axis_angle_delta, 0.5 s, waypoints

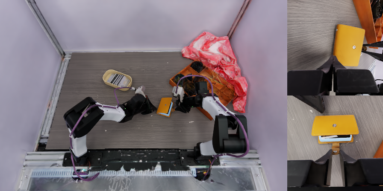R 272 -206 58, 25 71 -66, 94 -34 -1, 19. L 282 -80 31, 54 -63 -56, -12 -72 69, 0. Camera -158 -29 966, 49 1 -87, -1 -100 -2

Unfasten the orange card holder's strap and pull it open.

right position: 0.2 -0.1 0.3; rotation: 0.47 -0.28 -0.84 0.7; gripper: 0.0
left position: 0.7 -0.7 3.2; rotation: -0.84 -0.54 0.00 5.5
